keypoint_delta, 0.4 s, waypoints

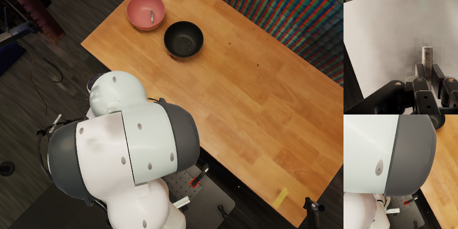R -186 1005 170, 9 98 -19, -86 -2 -50, 9. Camera 1006, 0 98 20, 100 0 0

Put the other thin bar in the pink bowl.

R508439514497499499512501507
